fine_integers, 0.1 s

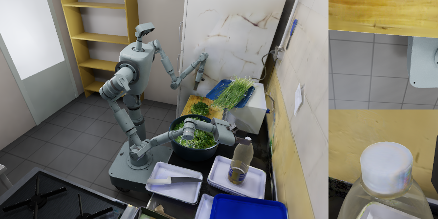R 754 -440 360, 93 20 -31, 21 -98 0, 60. L 428 411 175, -18 -1 -98, -1 -100 1, 88. Base. Head -17 49. Camera 526 -1263 1045, -19 80 -56, 97 23 0
75393,-43957,35985,-24324,-2553,-17737,5999,42842,41125,17510,31176,-208,-2760,8759,0,0,0,-3002,8485

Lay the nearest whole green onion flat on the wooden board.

72094,-44662,36957,-24305,-2549,-17727,5956,42861,41104,17511,31174,-216,-2767,8759,0,0,5,-2991,8490
